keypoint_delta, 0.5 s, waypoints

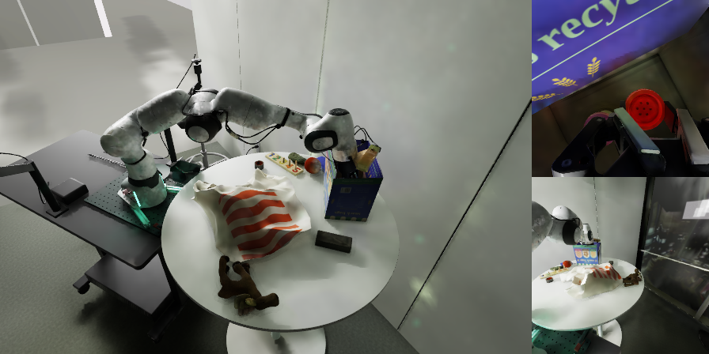R 336 772 889, 26 96 -11, -57 6 -82, 50. Camera 857, 0 62 79, 100 0 0

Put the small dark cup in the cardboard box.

R504496503513496520495502489
